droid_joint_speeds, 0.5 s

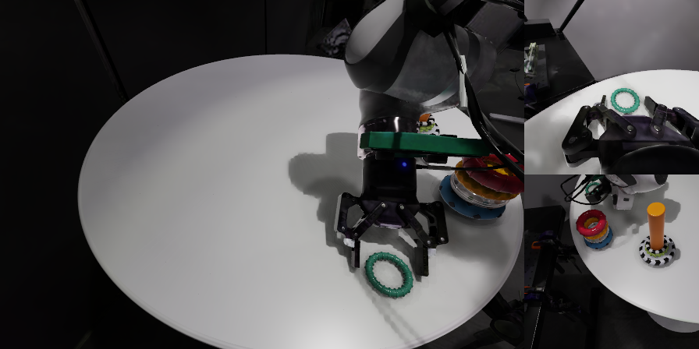R joints 16 39 3 -113 42 102 24, 343 295 9, -73 46 -50, 54 84 -2, 86. Camera 282 515 359, 63 -28 -72, -42 -91 -1

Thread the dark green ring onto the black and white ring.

[-0.01, -0.01, 0.01, -0.01, 0.00, 0.02, -0.01, 0.49]
